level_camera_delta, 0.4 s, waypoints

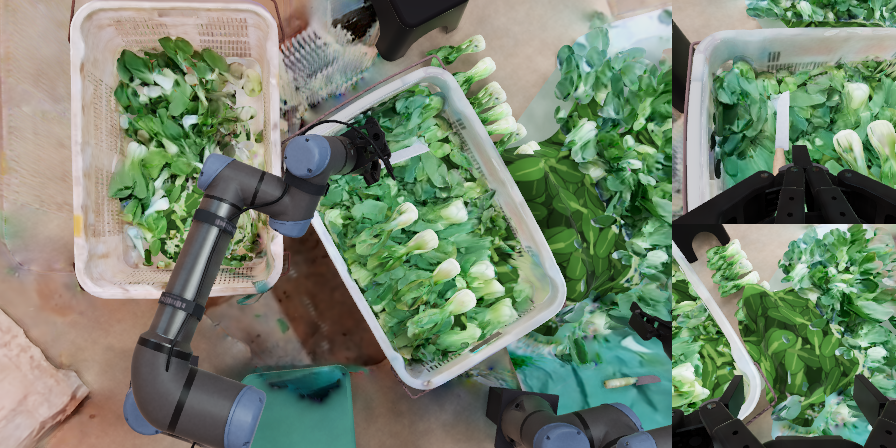R 832 1291 -180, 4 88 48, 99 1 -10, 88. L 261 1397 143, 58 81 9, 36 -16 -92, 0. Camera 1896, 12 99 0, 99 -12 0

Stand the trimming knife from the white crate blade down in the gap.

L476621489499500479547
